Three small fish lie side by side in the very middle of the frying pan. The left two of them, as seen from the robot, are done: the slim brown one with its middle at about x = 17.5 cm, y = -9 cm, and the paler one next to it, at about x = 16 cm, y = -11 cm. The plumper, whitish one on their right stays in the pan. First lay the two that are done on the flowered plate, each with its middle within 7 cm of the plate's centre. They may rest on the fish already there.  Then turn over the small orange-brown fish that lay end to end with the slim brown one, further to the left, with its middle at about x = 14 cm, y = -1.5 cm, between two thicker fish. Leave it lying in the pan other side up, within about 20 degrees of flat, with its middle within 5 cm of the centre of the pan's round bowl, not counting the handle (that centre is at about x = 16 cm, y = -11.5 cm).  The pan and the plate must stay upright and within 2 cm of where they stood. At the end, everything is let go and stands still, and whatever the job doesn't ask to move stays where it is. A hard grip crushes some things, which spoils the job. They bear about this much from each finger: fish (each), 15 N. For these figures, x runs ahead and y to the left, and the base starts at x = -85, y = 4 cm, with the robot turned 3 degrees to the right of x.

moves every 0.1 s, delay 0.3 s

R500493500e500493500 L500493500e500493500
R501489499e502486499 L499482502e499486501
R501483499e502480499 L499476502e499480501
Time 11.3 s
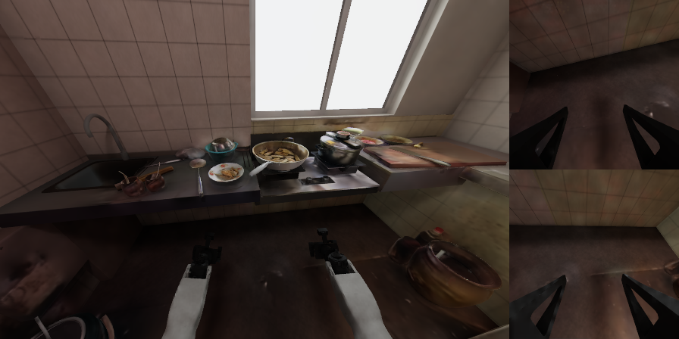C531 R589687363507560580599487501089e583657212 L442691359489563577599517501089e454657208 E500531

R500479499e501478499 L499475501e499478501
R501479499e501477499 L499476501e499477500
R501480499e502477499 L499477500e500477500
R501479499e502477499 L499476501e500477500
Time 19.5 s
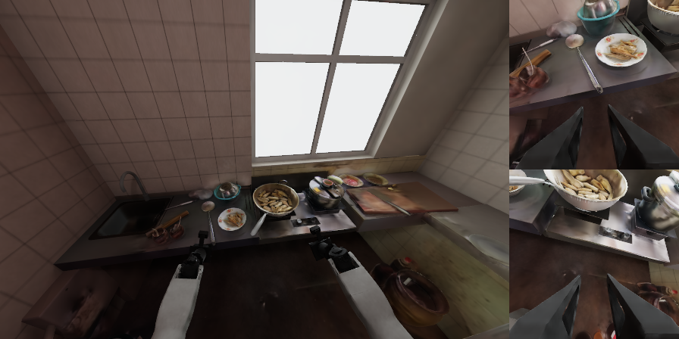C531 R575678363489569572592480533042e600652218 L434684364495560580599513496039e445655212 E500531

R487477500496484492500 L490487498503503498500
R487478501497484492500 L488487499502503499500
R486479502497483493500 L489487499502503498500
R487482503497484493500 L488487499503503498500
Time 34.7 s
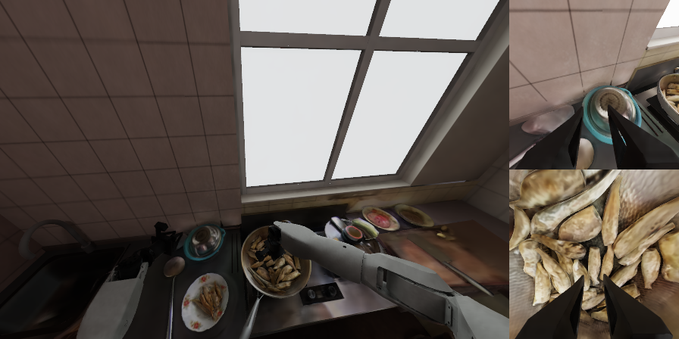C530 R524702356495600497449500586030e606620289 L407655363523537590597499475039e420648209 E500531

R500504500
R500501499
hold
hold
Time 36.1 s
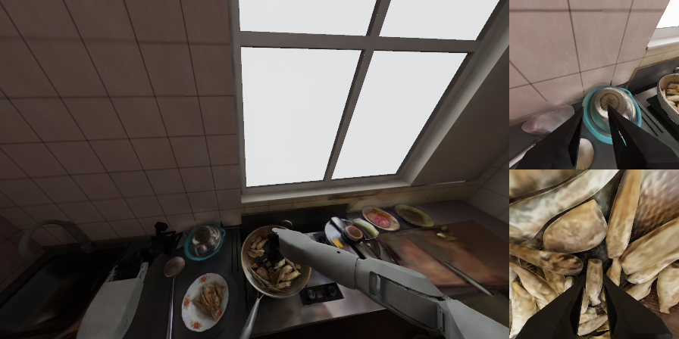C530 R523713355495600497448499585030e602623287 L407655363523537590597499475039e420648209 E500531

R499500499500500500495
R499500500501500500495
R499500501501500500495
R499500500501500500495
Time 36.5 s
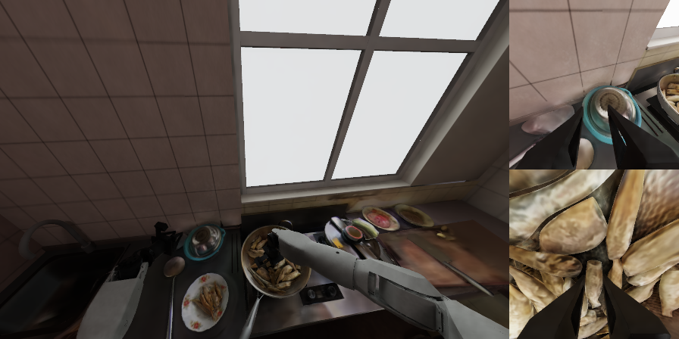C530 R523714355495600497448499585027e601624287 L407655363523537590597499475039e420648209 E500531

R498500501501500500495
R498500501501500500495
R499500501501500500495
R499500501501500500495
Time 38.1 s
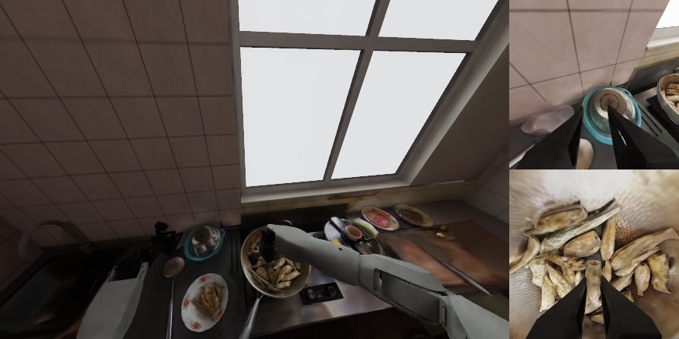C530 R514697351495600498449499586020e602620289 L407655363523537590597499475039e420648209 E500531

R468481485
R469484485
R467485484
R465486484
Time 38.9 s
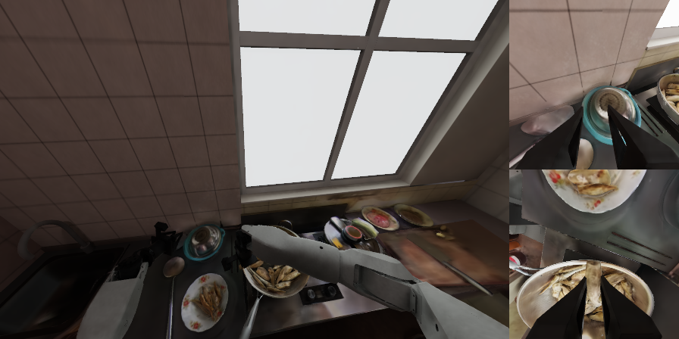C530 R487684339495600499450498587020e588620295 L407655363523537590597499475039e420648209 E500531

R466499482
R466500482498501499500
R466503482
R467505482
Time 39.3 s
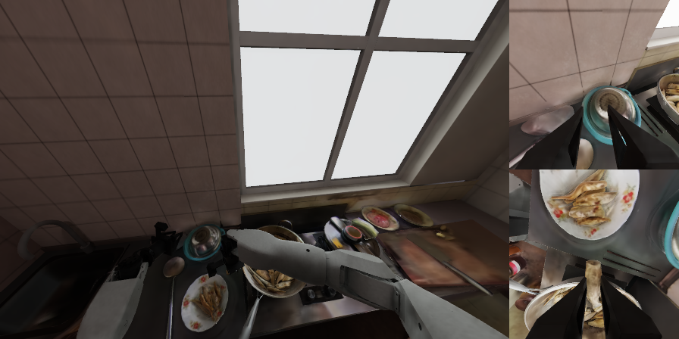C530 R473683333494600500450497587020e578621295 L407655363523537590597499475039e420648209 E500531

R468507482
R469510483e469511486
R472512485e471511484
R476512483498501500500
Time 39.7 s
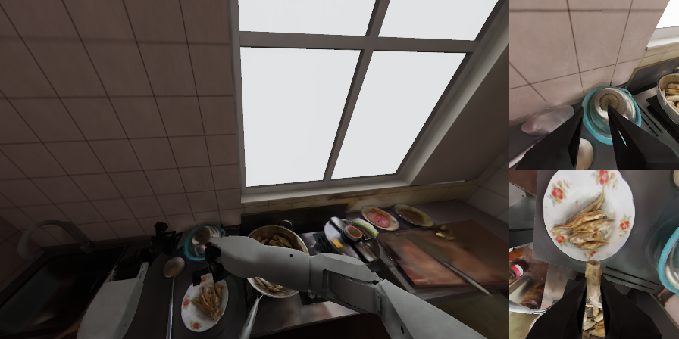C530 R460685326495600499451498587020e566623293 L407655363523537590597499475039e420648209 E500531

R482508487
R488507493
R492506497
R494506497
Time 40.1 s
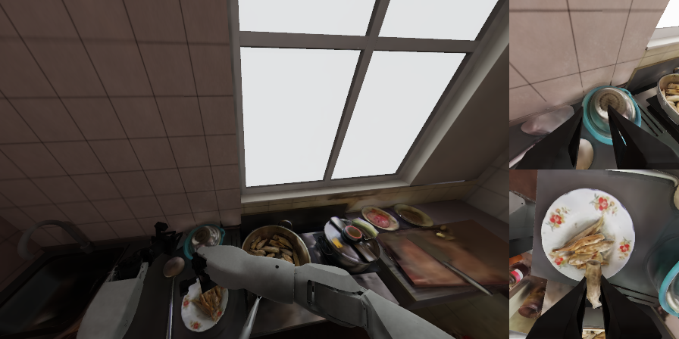C530 R450691321495600499451498587020e556627288 L407655363523537590597499475039e420648209 E500531

R495505495e492506489
R496503495e493507489
R496503493
R497503494
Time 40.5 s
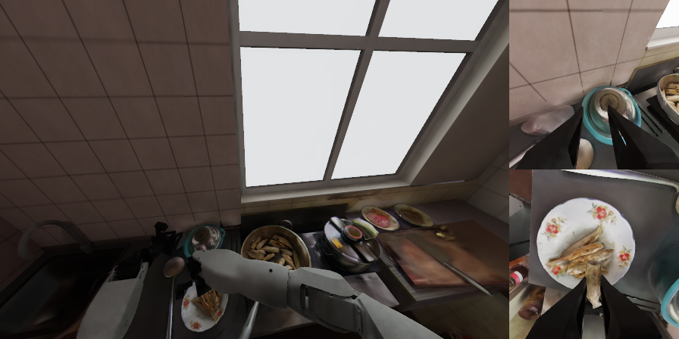C530 R446695320495600500452497587020e551629286 L407655363523537590597499475039e420648209 E500531

R497503497
R497501498
R499498498
R500497499e499501496
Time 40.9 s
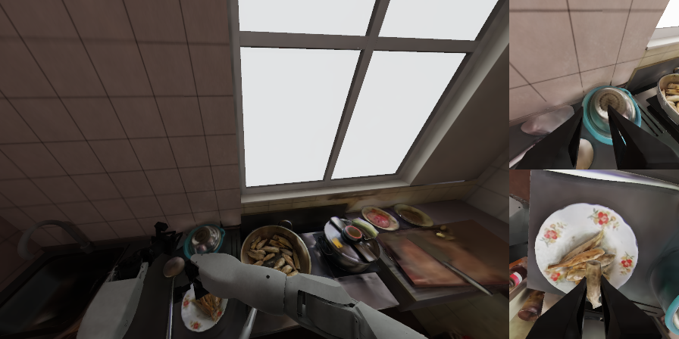C530 R445697318495600499452498587020e549631283 L407655363523537590597499475039e420648209 E500531

R501497500e500501497
R500497497
R501496497
R501497499
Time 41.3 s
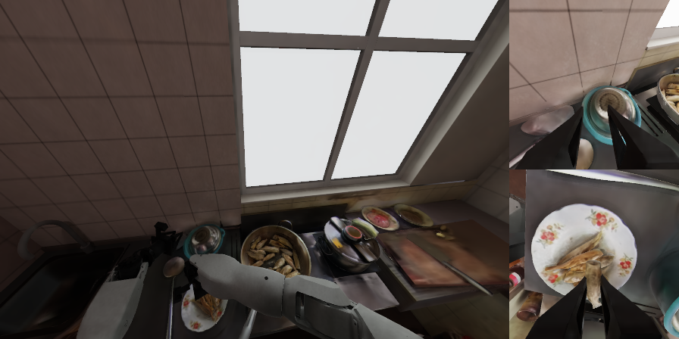C530 R444698319495600501451497587020e548631282 L407655363523537590597499475039e420648209 E500531

R501497501
R501497501
R501498501
hold
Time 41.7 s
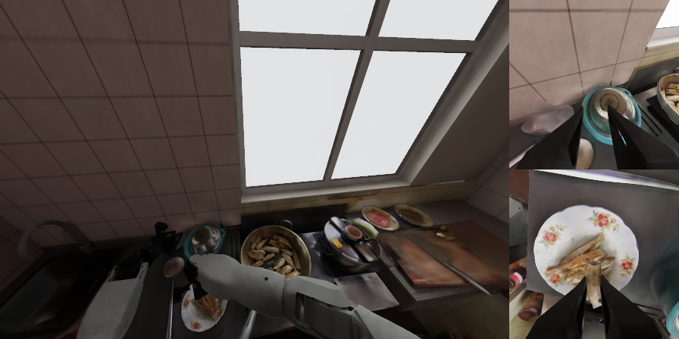C530 R444698318495600499452498587020e547632281 L407655363523537590597499475039e420648209 E500531

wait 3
R500498500
hold
R499498500
R497505503500501500500
R496511505
R496513505499501500500
R496511501
R496508501
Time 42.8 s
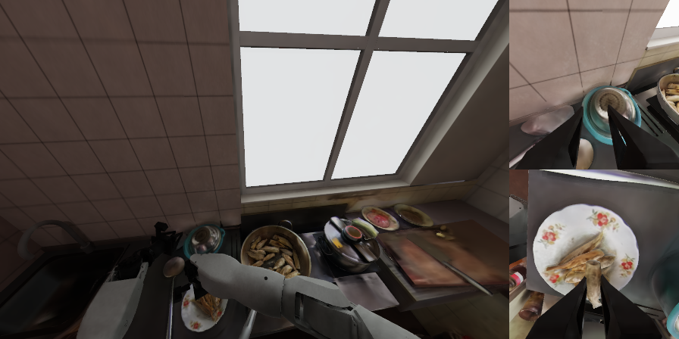C530 R444699319495600499452499588020e547632281 L407655363523537590597499475039e420648209 E500531

R497507500
R498507499
R499507498
R499507498
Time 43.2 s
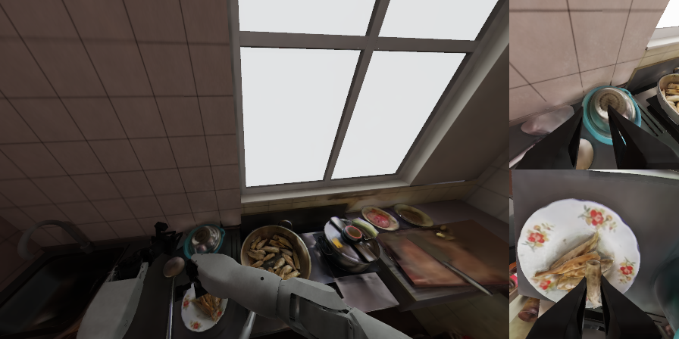C530 R443703321495600498452500588020e544632280 L407655363523537590597499475039e420648209 E500531

R499506499
R498503498500501501514e497502494
R498500498500501501511e498502495
R499500498500500500505
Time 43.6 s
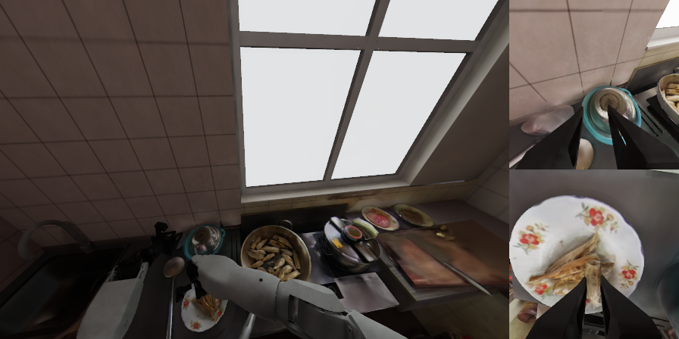C530 R443706321495600498452500588020e543632279 L407655363523537590597499475039e420648209 E500531

hold
hold
hold
hold
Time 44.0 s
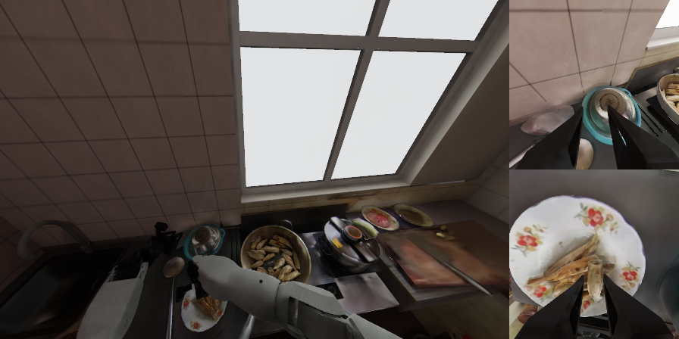C530 R443707321495600497453500588031e542633277 L407655363523537590597499475039e420648209 E500531

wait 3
R500491500
R500484499
R510471505
R521461513501501500500
R538463524501503500500
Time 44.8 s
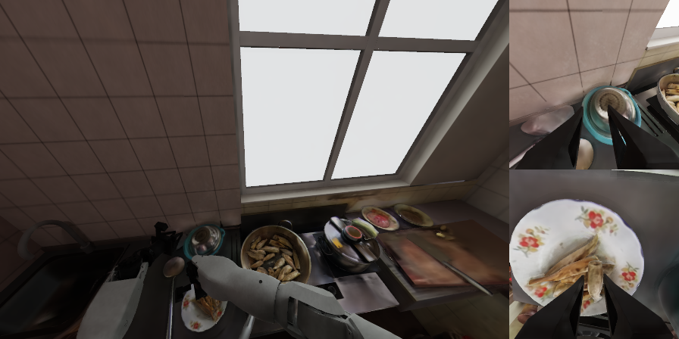C530 R442705320494600497453500588031e543633278 L407655363523537590597499475039e420648209 E500531

R547468531501503499500
R546479527501503499500
R539485523
R535487518
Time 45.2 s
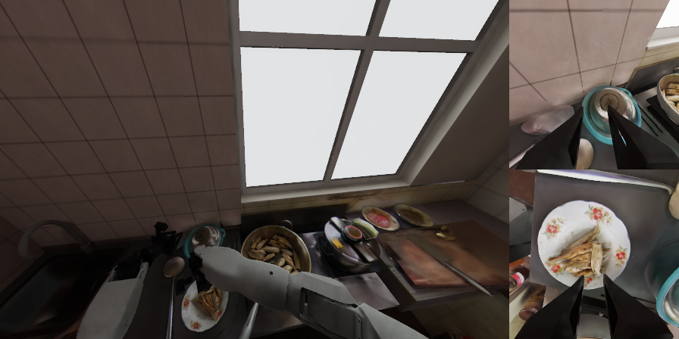C530 R449691323493600497453499588031e552631284 L407655363523537590597499475039e420648209 E500531

R522492510
R522493511499501500500
R527492514
R533491517
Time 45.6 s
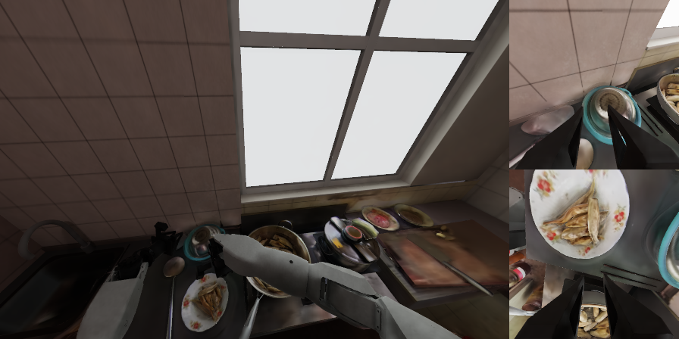C530 R464687332495600499455499589031e566629288 L407655363523537590597499475039e420648209 E500531

R527496515
R527498514500502499500
R530498514
R533496516
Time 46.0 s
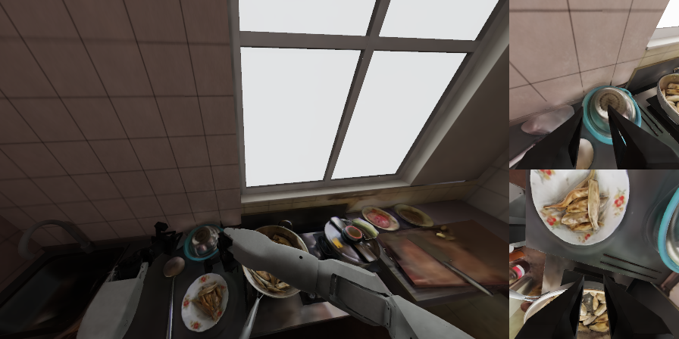C530 R473684337494600498455499589031e573627289 L407655363523537590597499475039e420648209 E500531

R525498512
R527501513500503500500
R529501515e522490504
R534501517e525488505
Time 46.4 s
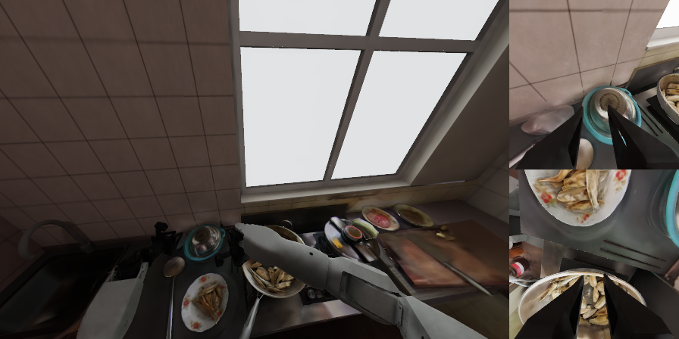C530 R483684342494600498456499590031e580626290 L407655363523537590597499475039e420648209 E500531

R526500514
R526501516
R528505515500501500500
R532507516
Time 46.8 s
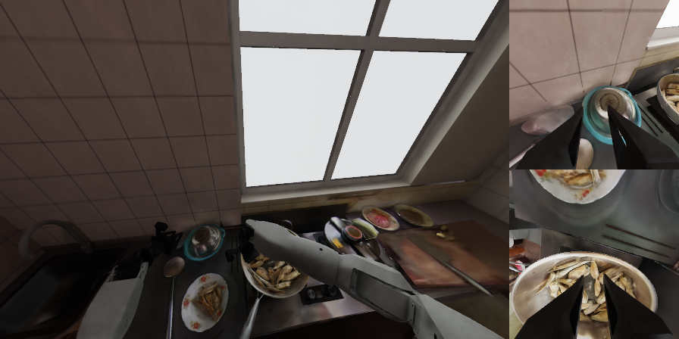C530 R493685347494600497457500590031e587624291 L407655363523537590597499475039e420648209 E500531

R525505512
R527509512499503499500
R527512513
R531514515e514495499
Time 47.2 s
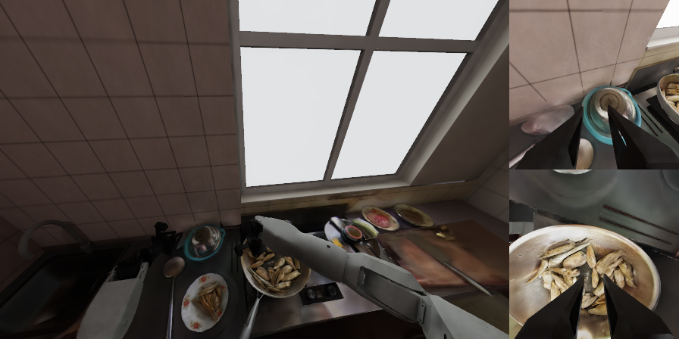C530 R502686353494600498457499590031e593623290 L407655363523537590597499475039e420648209 E500531

R520509508e510495500
R523512509
R519513511500502500500
R518514509
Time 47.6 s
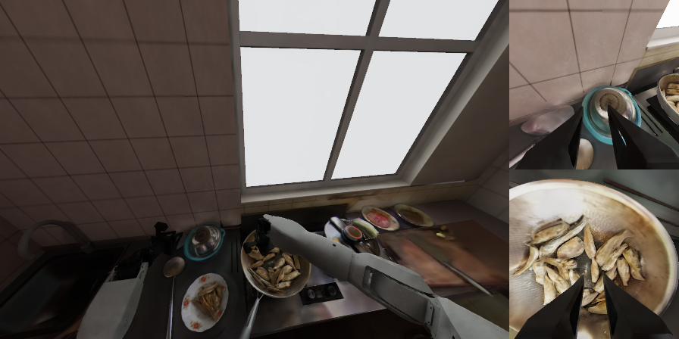C530 R511691357494600497459500591031e596623290 L407655363523537590597499475039e420648209 E500531

R515512506
R509511503
R506510502
R503509501
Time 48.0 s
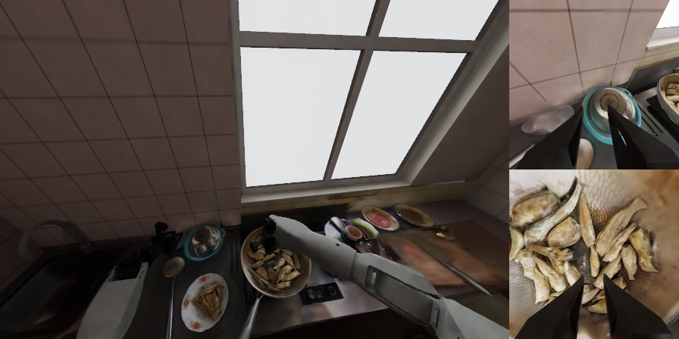C530 R518696361495600498460500592031e599623289 L407655363523537590597499475039e420648209 E500531

R503508501
R503507501
R501506500
R500506500
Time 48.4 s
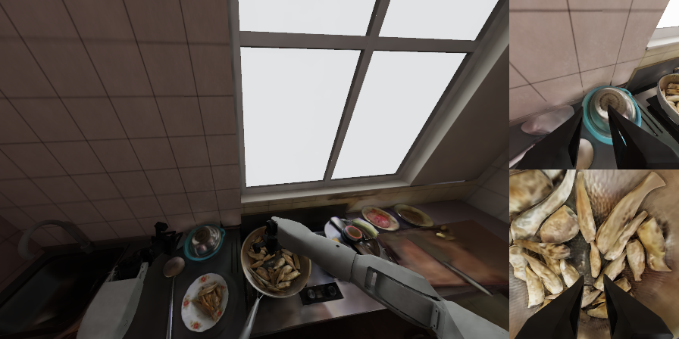C530 R522701363495600498460500592031e599623288 L407655363523537590597499475039e420648209 E500531

R500505500
R500502499
hold
hold
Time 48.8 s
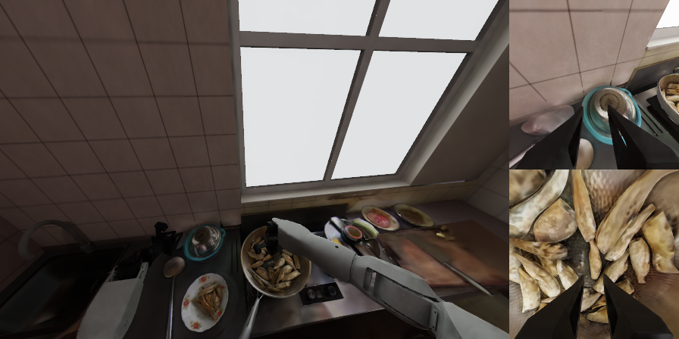C530 R522704363495600498460500592031e598624288 L407655363523537590597499475039e420648209 E500531

hold
R498508502500496500500
R497517504500491500500
R497518502500494500500
R497514501
R500511501
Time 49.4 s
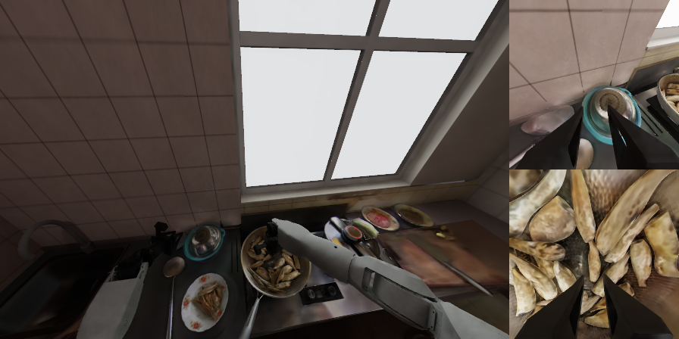C530 R522706364494600497457500590031e597625288 L407655363523537590597499475039e420648209 E500531

R501510500
R501505500
R500502500
R500500500500499499495
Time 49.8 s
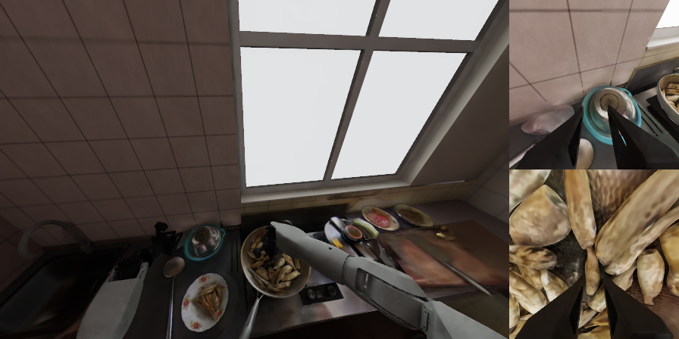C530 R521712364494600497454500589031e593626288 L407655363523537590597499475039e420648209 E500531

R500500500500499499495
R500500501501500500495
R500499502501500500495
R500499502501500500495
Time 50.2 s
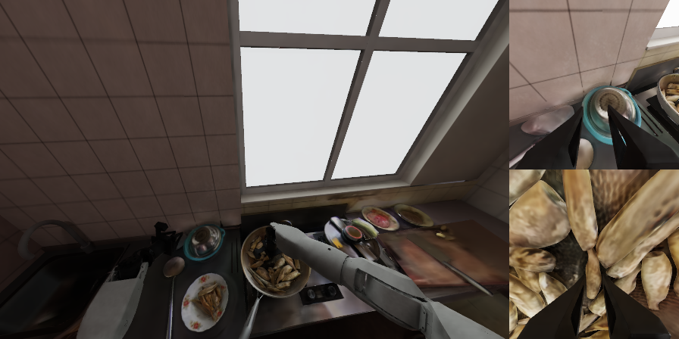C530 R521714363495600496454501589027e592626288 L407655363523537590597499475039e420648209 E500531

R500500502501500500495
R500499502501500500495
R500499502501500500495
R500499502502500500495
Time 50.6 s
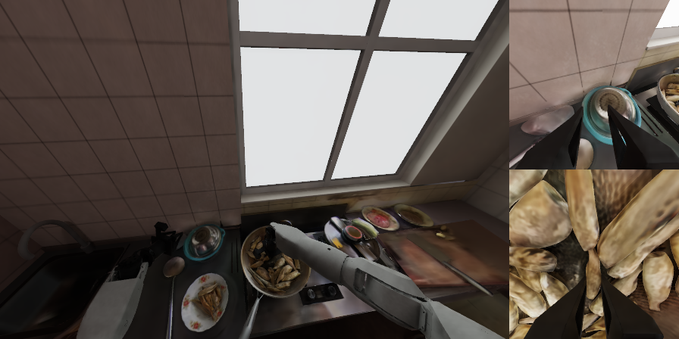C530 R521714363495600496454501589021e592626288 L407655363523537590597499475039e420648209 E500531

R499499502502500500495
R500500502501500500495
R501500501501500500495
R500499501501500500508
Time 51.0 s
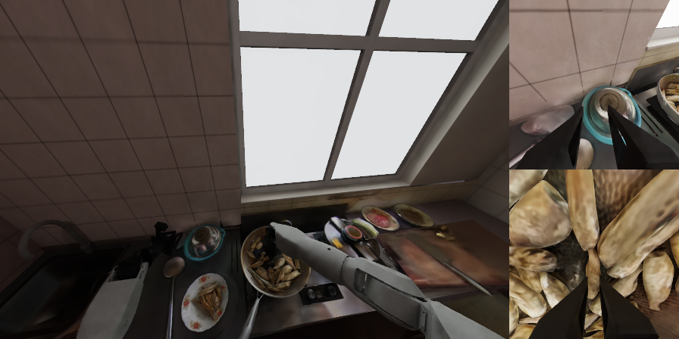C530 R521714363495600496454501589017e592626288 L407655363523537590597499475039e420648209 E500531

R505499502
R509498504
R512497505
R513496505
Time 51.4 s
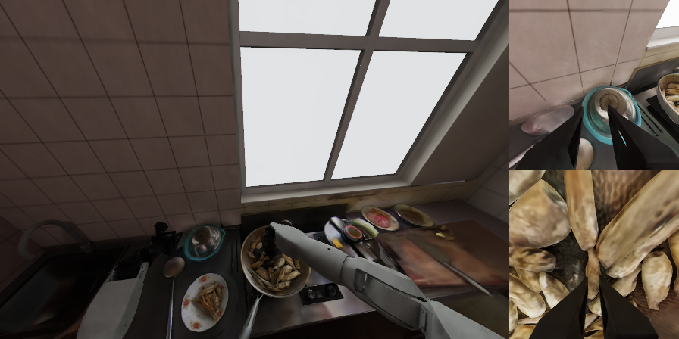C530 R521714364495600497453500588017e592626288 L407655363523537590597499475039e420648209 E500531

R515488504
R516481503
R508470501
R498462499
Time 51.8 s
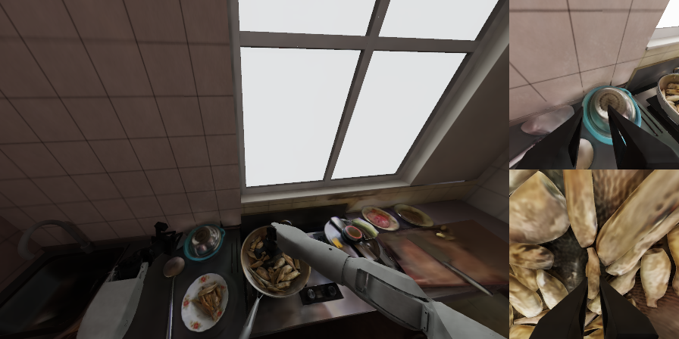C530 R522713365494600498453498588017e594626288 L407655363523537590597499475039e420648209 E500531

R483456491
R474454484
R465457478
R462462476
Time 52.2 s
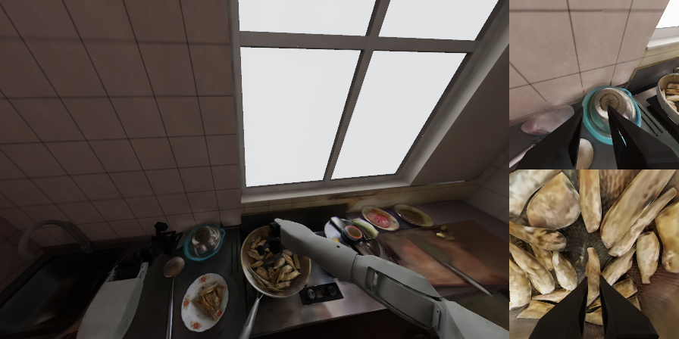C530 R525704364495600499454499589017e599623288 L407655363523537590597499475039e420648209 E500531

R465473477
R466481477
R469484479
R470486479
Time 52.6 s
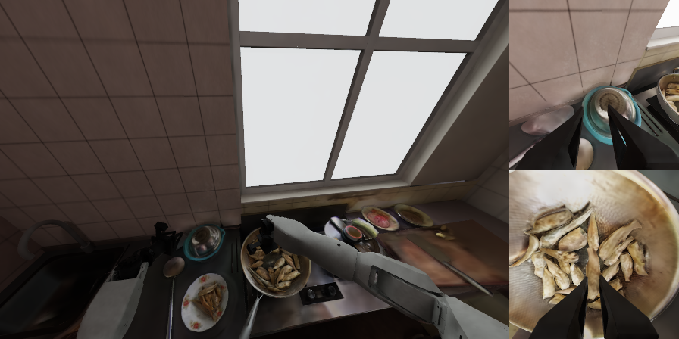C530 R512689356495600499454498589017e599621290 L407655363523537590597499475039e420648209 E500531

R469487479
R468487478
R468490477
R468492477e482497506
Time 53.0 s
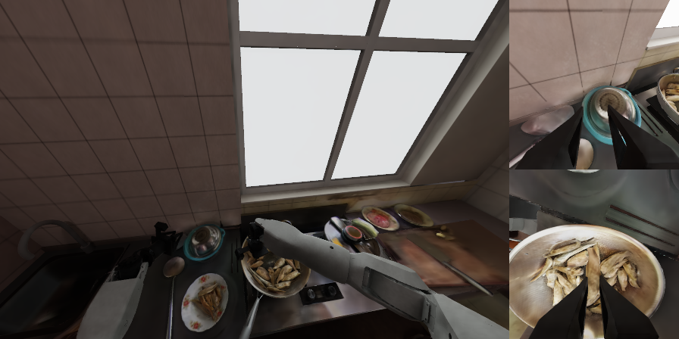C530 R500685348495600499454498589017e594622291 L407655363523537590597499475039e420648209 E500531

R468493477e481497506
R467493478
R466494479
R467497478
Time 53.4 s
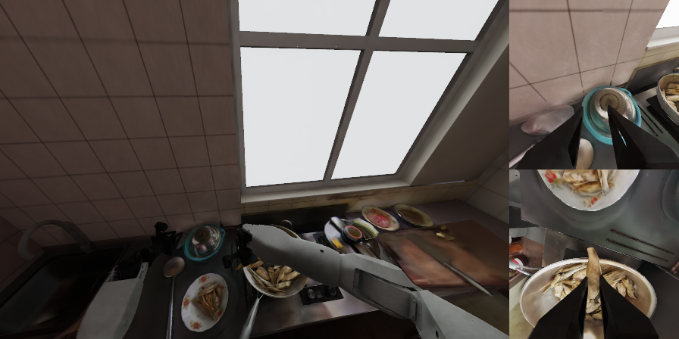C530 R488684339495600499454499589017e587623292 L407655363523537590597499475039e420648209 E500531

R468501477
R469504477
R469506476
R469509477
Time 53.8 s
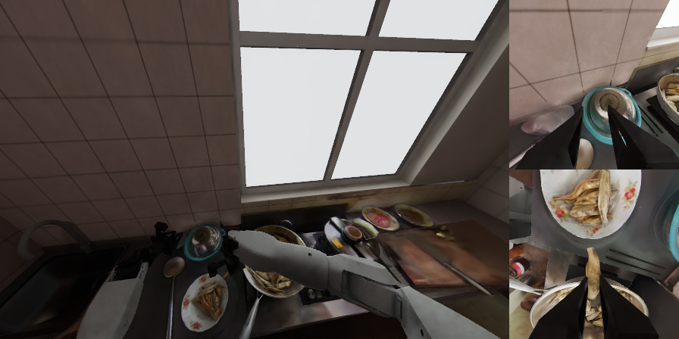C530 R475683332494600499453498588017e579624292 L407655363523537590597499475039e420648209 E500531

R472510479
R477509481
R483507485
R488506490
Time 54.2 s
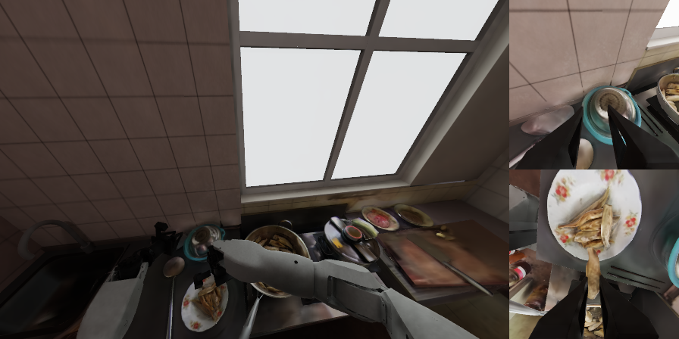C530 R463686324494600499453498588017e569627290 L407655363523537590597499475039e420648209 E500531

R491506492
R493506493e490508489
R494505493e491508488
R495505490497500500500
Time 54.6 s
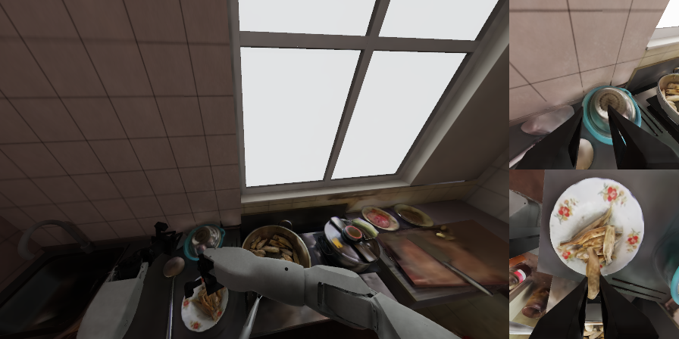C530 R456690319494600499453498588017e563629287 L407655363523537590597499475039e420648209 E500531

R496504492
R496503495
R496502495
R496501495
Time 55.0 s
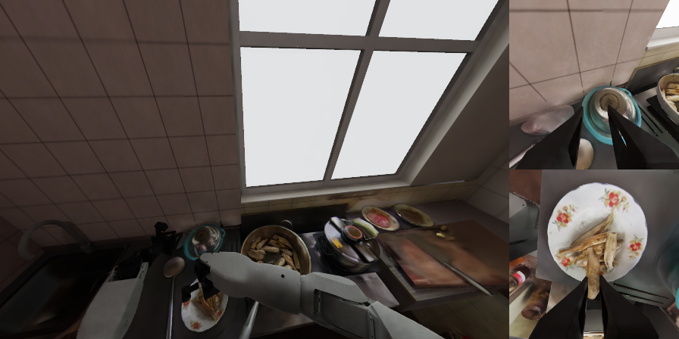C530 R454693317494600499453498588017e560632284 L407655363523537590597499475039e420648209 E500531

R498500495e496503494
R500499497e498503495
R500498496
R501497497
